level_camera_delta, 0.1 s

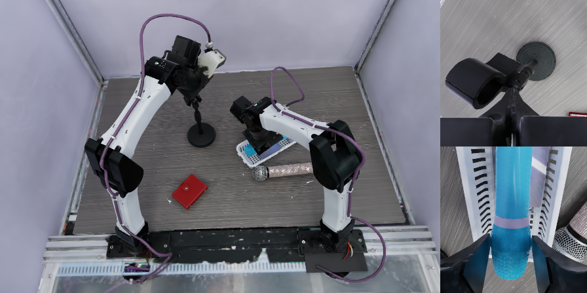R 85 876 515, 24 93 28, 53 12 -84, 45. L -113 691 608, 26 78 57, 69 27 -67, 0. Camera 953, -4 86 51, 100 5 0

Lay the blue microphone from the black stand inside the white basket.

R492514506502501503494 L500500500500500500501
